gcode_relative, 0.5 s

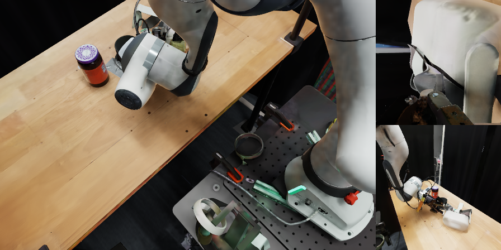R 602 1 67, 55 -76 -36, -28 24 -93, 53. Camera 44 380 770, 35 -29 -89, -65 -76 0

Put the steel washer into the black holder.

G91 G1 X0.0 Y-0.1 Z-0.4 A0.0 B0.0 C0.0 S51.9
